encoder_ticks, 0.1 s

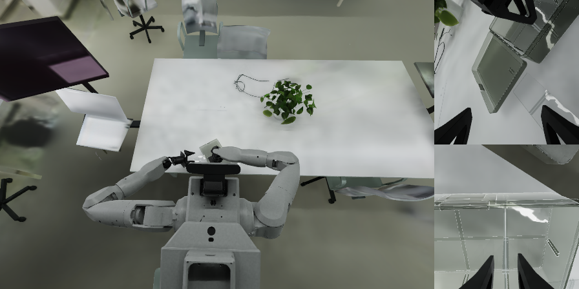R joints -55 -33 94 106 47 41 71, 389 15 48, -2 3 -100, -51 86 4, 22. L joints 4 69 -46 -111 -12 -18 12, 407 182 97, 36 -81 -46, -70 9 -71, 66. Camera 1 -17 1339, 38 2 -92, 3 -100 -1
1425,1670,3112,3257,2581,2512,2855,22,2090,2833,1522,780,1910,1838,2188,66

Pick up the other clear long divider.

1407,1662,3105,3284,2542,2508,2884,26,2085,2826,1522,763,1996,1922,2217,68
